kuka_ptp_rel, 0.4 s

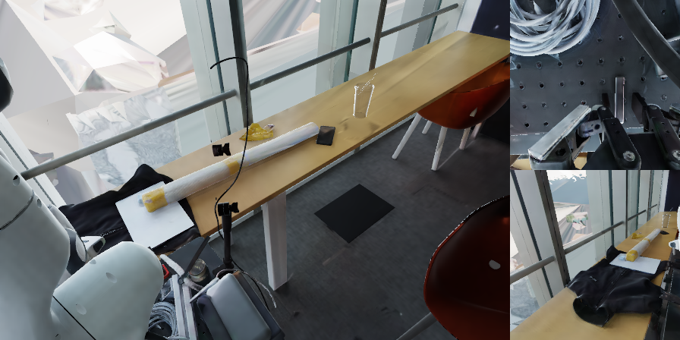R joints 20 10 -7 -169 17 168 -5, 254 43 82, -21 0 -98, -1 100 0, 32. Camera -299 -121 863, 65 -39 -66, -57 -82 -7

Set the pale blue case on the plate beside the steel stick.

PTP_REL {A1 2.59, A2 -5.49, A3 -4.82, A4 -0.49, A5 -6.84, A6 -4.74, A7 4.68}
GRIP(31.3)
